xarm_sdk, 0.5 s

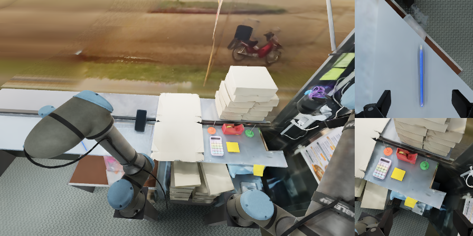R 244 -518 512, 38 12 -92, 36 -93 3, 87. L 335 747 82, 0 0 -100, -71 70 0, 88. Camera -116 40 948, 62 4 -78, 6 -100 0
right.set_servo_cartesian([244.4, -518.1, 511.7, 178.2, -23.4, 22.0])
right.set_gripper_position(847)
left.set_servo_cartesian([335.1, 747.1, 81.9, -180.0, -0.1, -134.7])
left.set_gripper_position(850)

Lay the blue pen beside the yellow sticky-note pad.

right.set_servo_cartesian([244.3, -518.0, 511.4, 178.2, -23.3, 22.1])
left.set_servo_cartesian([331.8, 751.3, 78.6, -179.9, 0.0, -134.2])
left.set_gripper_position(458)
